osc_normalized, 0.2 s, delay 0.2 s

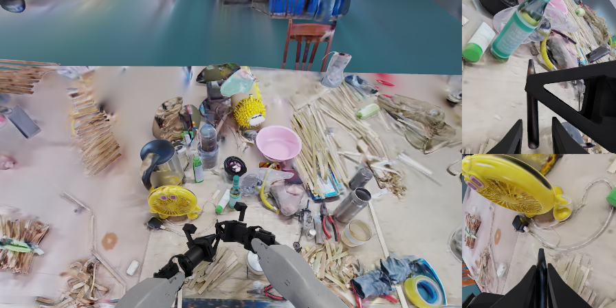R 475 92 164, 47 71 -53, 23 -68 -70, 10. L 436 102 155, 70 -61 -37, -26 -71 65, 26. Base. Camera 163 60 1009, 61 -2 -79, 0 -100 2

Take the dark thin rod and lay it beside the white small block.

[0.000, 0.000, 0.000, 0.000, 0.000, 0.000, 1.00, 0.000, 0.002, -0.005, 0.005, 0.005, 0.001, 0.46, 0.000, 0.000, 0.000]
